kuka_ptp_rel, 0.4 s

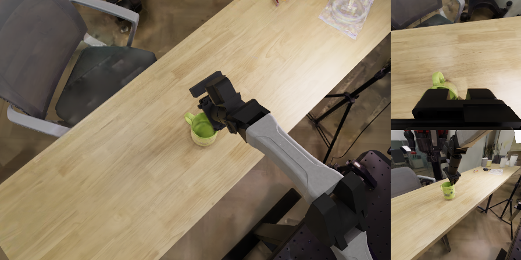R joints -11 148 128 -38 -1 0, 575 -110 84, 52 -9 -85, -18 -98 -1, 7. Camera 439 120 855, 20 -21 -96, -72 -69 0

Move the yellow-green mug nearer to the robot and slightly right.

PTP_REL {A1 0.11, A2 -0.11, A3 0.12, A4 -0.33, A5 0.72, A6 0.00}
GRIP(0.0)
